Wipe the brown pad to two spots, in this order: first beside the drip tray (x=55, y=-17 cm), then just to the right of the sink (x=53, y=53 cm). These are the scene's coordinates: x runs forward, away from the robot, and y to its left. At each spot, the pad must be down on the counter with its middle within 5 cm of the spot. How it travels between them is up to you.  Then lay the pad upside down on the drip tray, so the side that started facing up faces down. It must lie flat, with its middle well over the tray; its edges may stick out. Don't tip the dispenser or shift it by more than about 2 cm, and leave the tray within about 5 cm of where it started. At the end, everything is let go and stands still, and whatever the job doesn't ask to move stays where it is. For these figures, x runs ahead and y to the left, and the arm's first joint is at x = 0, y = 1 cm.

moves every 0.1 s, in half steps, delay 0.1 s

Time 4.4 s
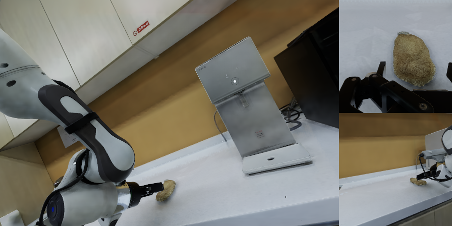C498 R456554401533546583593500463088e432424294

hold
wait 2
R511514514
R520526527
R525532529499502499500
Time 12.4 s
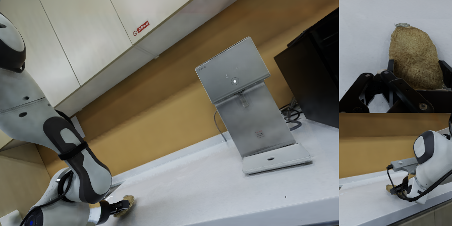C498 R407563417510550586599499488066e428432311

R356510554496474501490
R356510554496472501490
R354510555496472501490
R354512552496472501490
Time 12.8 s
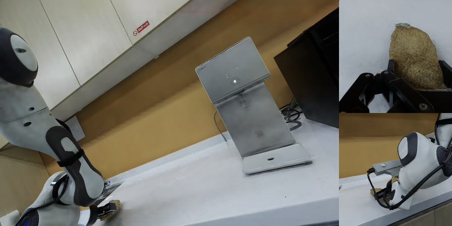C498 R387562425499550587600499502066e426436317

R353512554496472501490
R366512550494474503490
R376512546494476503490
R398516538496480501490
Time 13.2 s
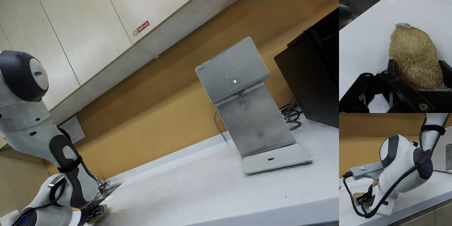C498 R368562432489550586599499514066e423441324

R416518530496484501490
R434522521496488501490
R447526514496490501490
R460520507496492501490
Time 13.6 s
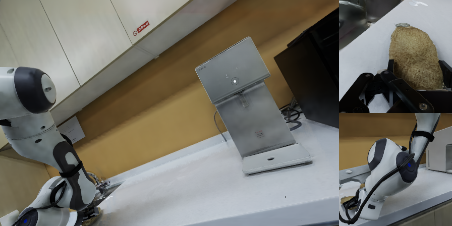C498 R359564436484550585598499519066e421446328

R472514502496494501490
R477508499496494501490
R479508495496494501490
R480508494496494501490
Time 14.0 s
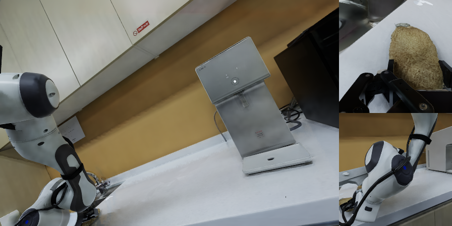C498 R358565437484551585598499520066e421448330

R482508492496494501490
R483508494
R486506494
R490506495
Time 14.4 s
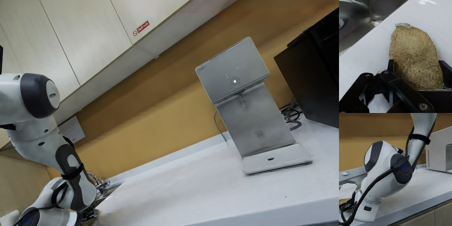C498 R357566437482552584598500521066e421448330

R493506496
R497504497
R499502499
R500502497
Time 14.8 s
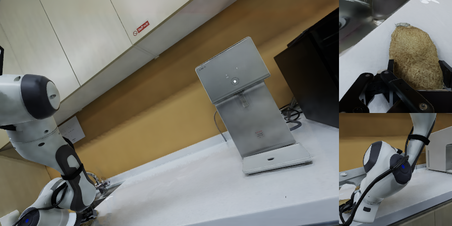C498 R356566437481552583598500522066e421448331

hold
R519490491500508503490
R536476483500516506490
R560460473498530516490
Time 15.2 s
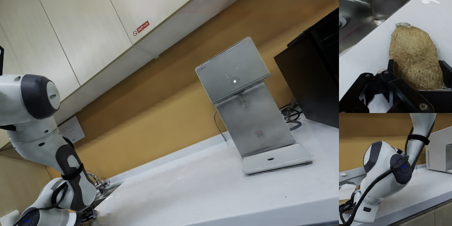C498 R356566437481552583598500522066e421448330

R586444463498544527490
R607430456499556537490
R620422453502564542490
R622418454504568545490
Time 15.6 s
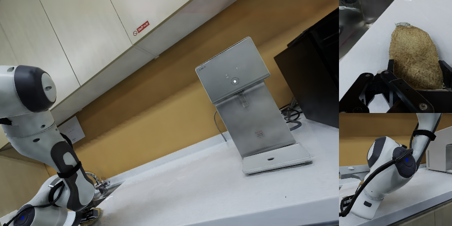C498 R364562433489554584598517502066e423443325

R619416451506570547490
R622416448509570547490
R626418447511570547490
R630420446514572544490
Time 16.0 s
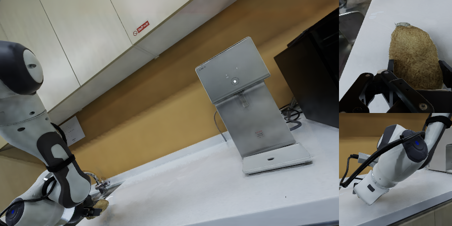C498 R377555428501554584587541472066e425435316

R635422445516572543490
R635426442519572543490
R635428442520572542490
R636432440523574542490
